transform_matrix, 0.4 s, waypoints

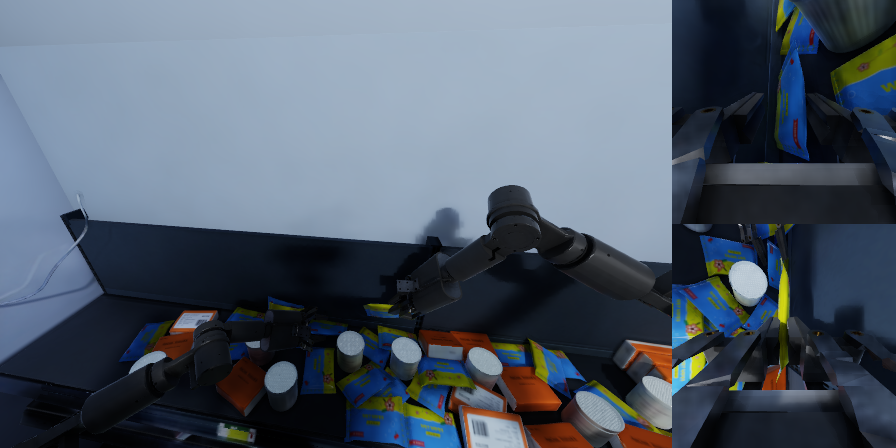R 539 -157 205, 42 32 -85, 91 -12 40, 7. L 607 36 46, 50 -66 -56, -68 9 -73, 45. Base. Camera 107 -1 653, 90 -1 -44, 0 -100 1
right matrix: -0.028 0.909 0.416 0.539 0.942 -0.115 0.315 -0.157 0.334 0.401 -0.853 0.205; gripper: 0.007
left matrix: -0.535 -0.681 0.500 0.607 -0.741 0.095 -0.665 0.036 0.405 -0.726 -0.556 0.046; gripper: 0.045
base: 0.000 0.000 0.000

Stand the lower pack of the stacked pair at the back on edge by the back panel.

right matrix: -0.029 0.910 0.415 0.539 0.942 -0.114 0.316 -0.157 0.335 0.399 -0.853 0.205; gripper: 0.002
left matrix: -0.541 -0.673 0.504 0.614 -0.741 0.098 -0.664 0.037 0.397 -0.733 -0.552 0.049; gripper: 0.044
